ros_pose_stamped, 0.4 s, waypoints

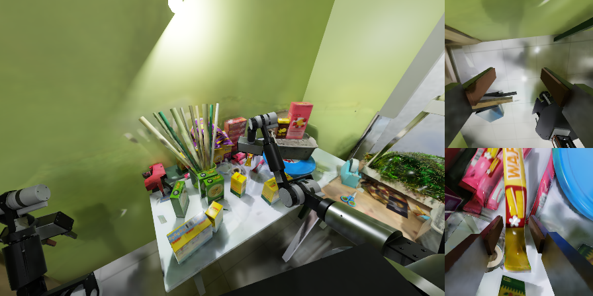R 746 -346 97, 29 -20 -94, -56 -83 0, 35. L 549 559 -8, 14 2 -99, 17 -99 0, 62. Base. Head -14 34. Camera 128 -12 643, 80 -20 -57, -25 -97 0
right_pose: {position: {x: 0.7457, y: -0.3456, z: 0.0970}, orientation: {x: 0.941, y: -0.288, z: 0.168, w: 0.053}}
right_gripper: {position: 0.0350}
left_pose: {position: {x: 0.5494, y: 0.5594, z: -0.0083}, orientation: {x: -0.994, y: -0.085, z: -0.070, w: 0.006}}
left_gripper: {position: 0.0615}
base: {forward: 0.0000, left: 0.0000, turn_left: 0.000}
head: {pan: -0.248, tilt: 0.599}

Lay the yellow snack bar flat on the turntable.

right_pose: {position: {x: 0.7354, y: -0.3619, z: 0.0973}, orientation: {x: 0.956, y: -0.234, z: 0.170, w: 0.044}}
right_gripper: {position: 0.0319}
left_pose: {position: {x: 0.5495, y: 0.5593, z: -0.0083}, orientation: {x: -0.994, y: -0.085, z: -0.069, w: 0.006}}
head: {pan: -0.248, tilt: 0.597}
